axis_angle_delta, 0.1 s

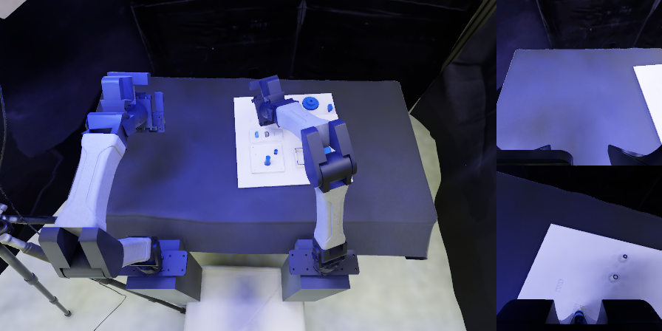R 480 -87 47, 63 21 -75, 32 -95 1, 10. L 340 247 227, 74 0 -67, -2 -100 -2, 73. Camera -162 -27 917, 47 0 -88, -1 -100 0

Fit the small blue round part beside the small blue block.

right position: 0.1 0.0 -0.9; rotation: -0.30 0.95 0.01 0.4; gripper: 0.0
left position: 0.0 0.0 0.0; rotation: -0.03 0.94 -0.34 0.1
